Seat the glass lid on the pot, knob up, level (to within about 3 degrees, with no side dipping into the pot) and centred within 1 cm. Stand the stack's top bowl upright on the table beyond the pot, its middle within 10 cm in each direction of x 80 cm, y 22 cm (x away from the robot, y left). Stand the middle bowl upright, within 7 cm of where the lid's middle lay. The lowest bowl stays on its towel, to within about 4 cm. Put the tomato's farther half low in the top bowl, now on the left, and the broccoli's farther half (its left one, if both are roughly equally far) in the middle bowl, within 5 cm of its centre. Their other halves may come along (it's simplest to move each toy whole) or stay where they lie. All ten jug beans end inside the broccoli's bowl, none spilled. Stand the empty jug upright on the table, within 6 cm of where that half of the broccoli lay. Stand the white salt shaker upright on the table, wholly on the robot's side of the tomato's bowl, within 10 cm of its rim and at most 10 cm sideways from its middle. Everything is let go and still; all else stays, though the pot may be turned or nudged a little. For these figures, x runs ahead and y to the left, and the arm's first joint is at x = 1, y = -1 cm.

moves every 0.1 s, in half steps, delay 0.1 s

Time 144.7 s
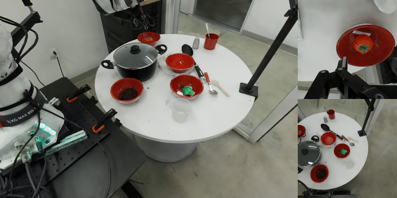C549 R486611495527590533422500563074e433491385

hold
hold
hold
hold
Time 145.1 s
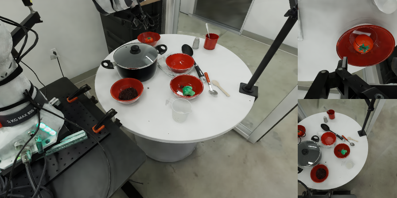C549 R486611495527590533422500563074e433491385

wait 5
R502498504
R502498504
R502498504
R502498504
done
